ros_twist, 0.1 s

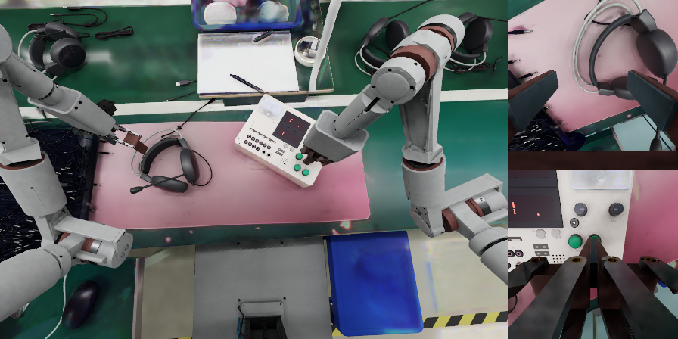R 359 -109 103, 0 0 -100, -53 -85 0, 0. L 397 339 116, -10 -9 -99, -34 -93 12, 78. Camera 228 49 606, 21 -3 -98, -2 -100 3

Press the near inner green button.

right_twist: {linear: {x: -0.041, y: 0.065, z: -0.016}, angular: {x: 0.00, y: 0.00, z: 0.00}}
right_gripper: {position: 0.000}
left_twist: {linear: {x: 0.000, y: 0.000, z: 0.000}, angular: {x: 0.00, y: 0.00, z: 0.00}}
left_gripper: {position: 0.078}
